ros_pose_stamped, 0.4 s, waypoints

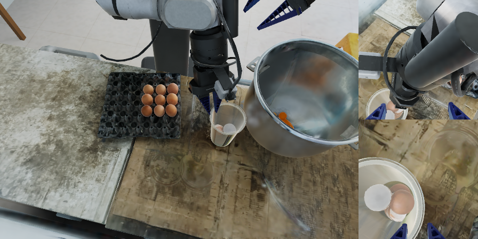R 484 118 181, 46 17 -87, 33 -94 -1, 20. L 391 181 432, 28 -71 -64, -93 -38 0, 58. Camera 820 17 783, -46 0 -89, 0 100 0
right_pose: {position: {x: 0.4836, y: 0.1177, z: 0.1812}, orientation: {x: -0.954, y: -0.160, z: -0.249, w: 0.049}}
right_gripper: {position: 0.0198}
left_pose: {position: {x: 0.3908, y: 0.1808, z: 0.4320}, orientation: {x: 0.752, y: -0.506, z: 0.349, w: 0.237}}
left_gripper: {position: 0.0577}

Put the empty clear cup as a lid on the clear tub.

right_pose: {position: {x: 0.4509, y: 0.1134, z: 0.2363}, orientation: {x: -0.951, y: -0.167, z: -0.256, w: 0.047}}
right_gripper: {position: 0.0502}
left_pose: {position: {x: 0.3908, y: 0.1806, z: 0.4319}, orientation: {x: 0.753, y: -0.505, z: 0.349, w: 0.237}}
left_gripper: {position: 0.0584}
